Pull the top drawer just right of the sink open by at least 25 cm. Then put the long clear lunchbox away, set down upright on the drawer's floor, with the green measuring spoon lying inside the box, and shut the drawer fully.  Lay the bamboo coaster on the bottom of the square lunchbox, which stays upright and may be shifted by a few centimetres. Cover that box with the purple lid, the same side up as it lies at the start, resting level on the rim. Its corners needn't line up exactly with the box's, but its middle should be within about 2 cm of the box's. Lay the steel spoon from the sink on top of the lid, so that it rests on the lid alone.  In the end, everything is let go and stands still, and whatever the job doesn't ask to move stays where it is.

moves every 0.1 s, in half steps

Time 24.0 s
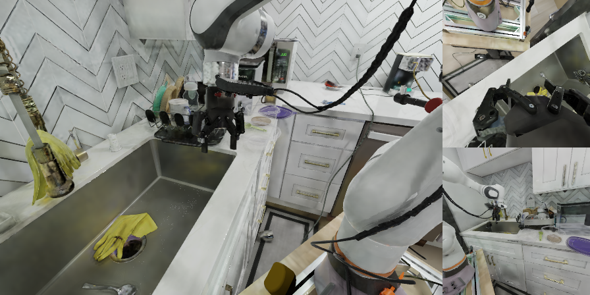C531 R499578364498593464419477446089e583481308

R538500542504508504500
R576500585506514506500
R613500623510520510500
R634500640513522511500
R640500640513522513500
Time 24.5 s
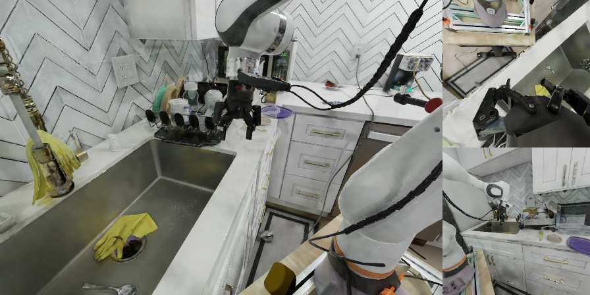C531 R511578379492594466414476454089e584481308

R636502634515520511500
R632502630515520511500
R630502632514520509500
R628502637514520509500
R628502645514518507500
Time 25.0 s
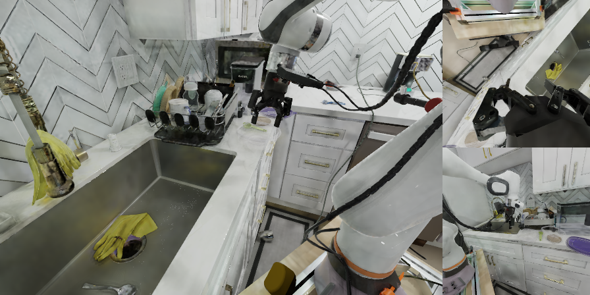C531 R536577404479595476410472467089e586481310

R629504649512518507500
R631504650512518505500
R625510651510520508500
R619514649510522510500
R602532644511524516494
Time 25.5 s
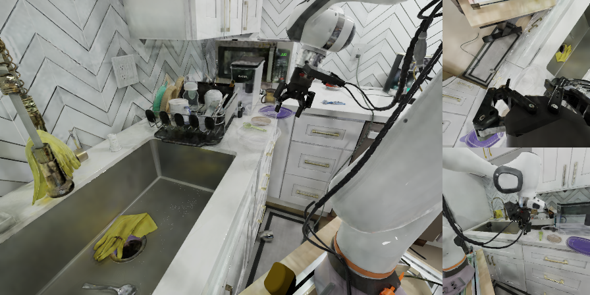C531 R562578431470595488407468480088e583481324

R592546640509524520494
R576570633509526524488
R568588629507528526493
R551614622507530530484
R543632616507532534490
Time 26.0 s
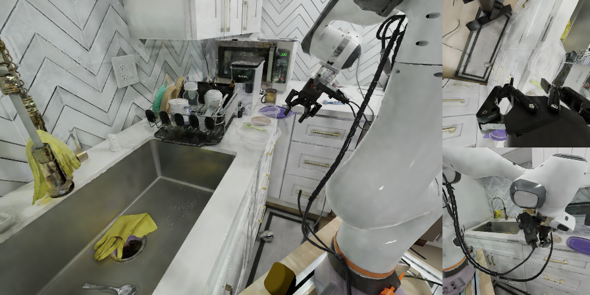C531 R574592452452588500412452497069e578486346

R533650611508534536480
R529660607508536538489
R525664605508536540479
R521664605508536540488
R516650599508532538480
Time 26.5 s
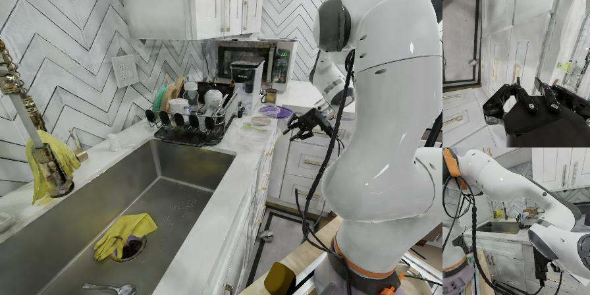C531 R578618467435574515427433514044e577500370

R512634592508528538489
R509594574507520530488
R507562560507514524500
R504524542507508514500
R501500530506504510500
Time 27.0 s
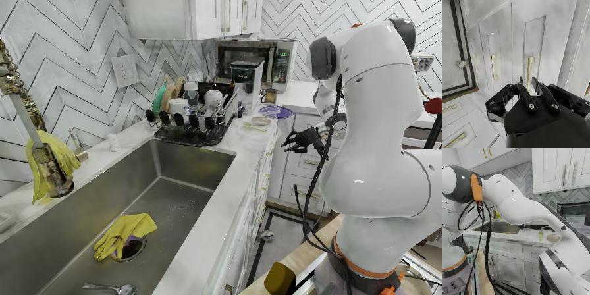C531 R580640478427563526442422523030e582517385

R499486520506502506500
R499484514506500506500
R498486510506500506500
R498488508504502506500
R500490506504502504500
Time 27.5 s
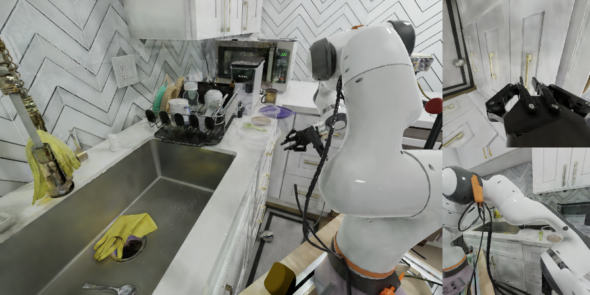C531 R580639480426561527443421523030e582518386

R500494502
R500496500
hold
hold
hold
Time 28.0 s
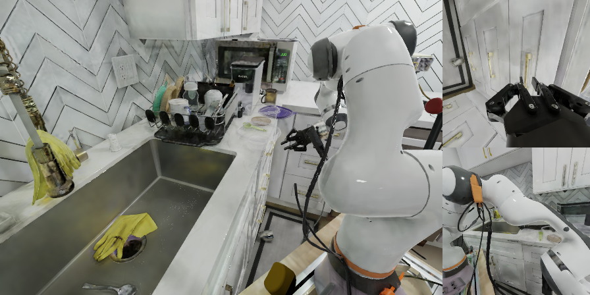C531 R580639480425560528444420522030e583518386

R480510505
R462524512
R449536516
R445550520
R453554522
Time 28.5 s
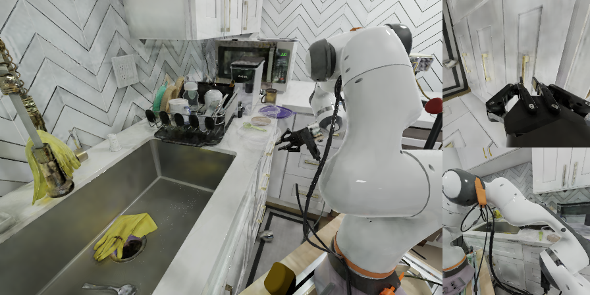C531 R572641482424558528446419521030e582519387

R459552522500500494500
R475542519500500494500
R487534517500500494500
R499526514500500494500
R503520512500502494500
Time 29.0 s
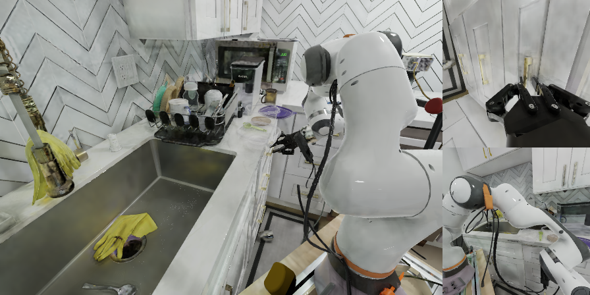C531 R567645484423558528446418521030e580523389

R502516510500502494500
R502516508500502494500
R500516508500502494470
R500518508500502494470
R498516506498500494473
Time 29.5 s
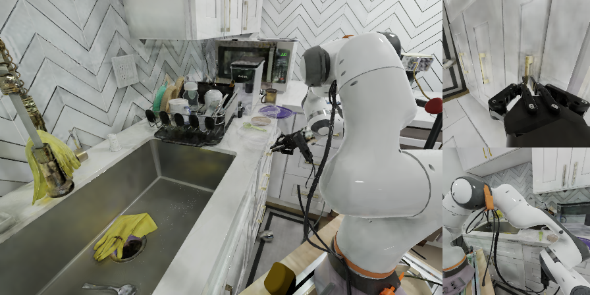C531 R567646484424559529445419521015e580523389

R498512504498500496482
R496506504500500498489
R496506504500500498489
R508506500500500498489
R518506495
R545506486
R571506477
R601506466
R626506454
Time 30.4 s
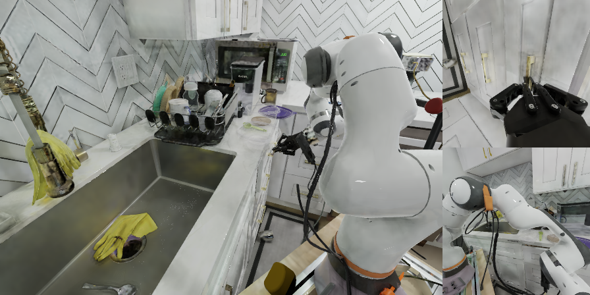C531 R571647483424558529446419521011e582523389

R644506448
R650506447498500494490
R638506452498500494490
R620506459498500494490
R591506470498500494490
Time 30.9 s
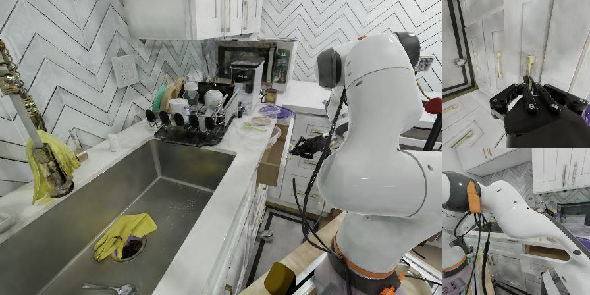C531 R591647475424558529446418520011e590524388

R565506479498498494490
R544506488496498494515
R530506493496498494515
R544490488496498494515
R557476480496498494507
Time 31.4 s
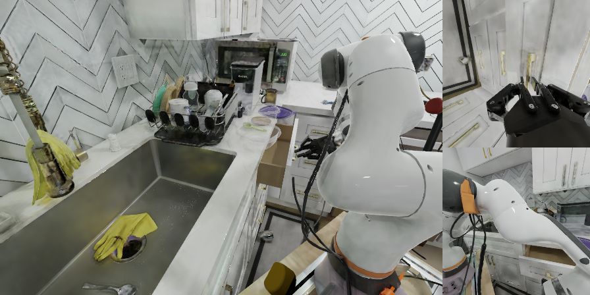C531 R598646474425559531445419520026e591523387

R549442476489496480500
R533410477482496465500
R507376482474498447500
R485354485469500435500
R463354482469502433500
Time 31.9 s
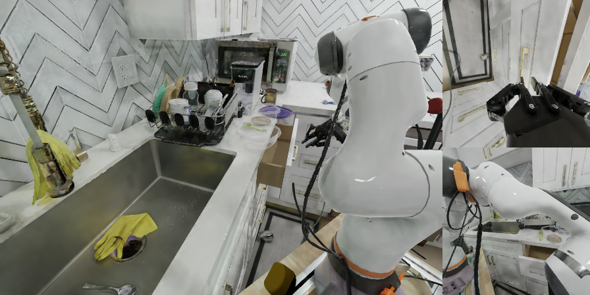C531 R604630476443579522425439525026e584512381

R455364478471502435500
R435418483478500455493
R422466491485496471493
R420514497489494480490
R426542503489494482495
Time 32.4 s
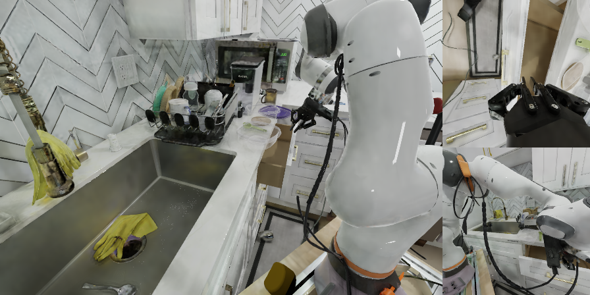C531 R587617479461591513412459525017e570502373

R454566500487496473495
R482582499484500463500
R512578493486502461500
R528568493488502462500
R546540490491504472500
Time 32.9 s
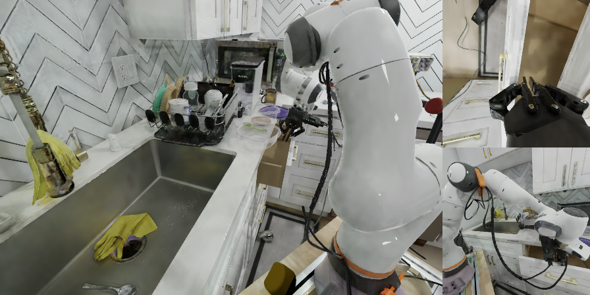C531 R581630479477597507406476524014e563507376

R558516487493504482500
R581500478495504488500
R605498469495504488500
R630500456496504490500
R648500446496502490500
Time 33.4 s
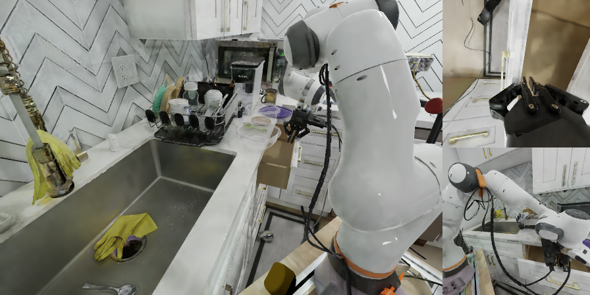C531 R589631478480598507406479526014e564508377

R655502435496500492500
R655500431496498492500
R639498432496498494500
R619496435494498494500
R588496444494498496500
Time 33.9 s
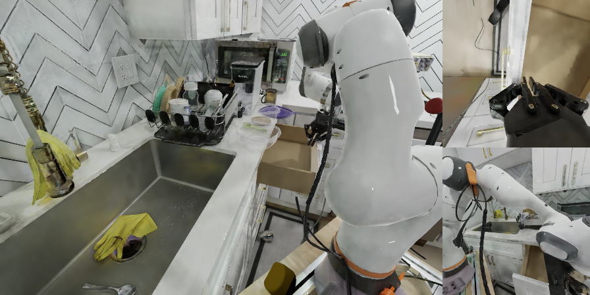C531 R612632471482598507406480527014e571507377

R560496453494496496500
R534496462494496496500
R517496469494496496500
R511496472494496496500
R511496472494498496500
R511496472494498498500
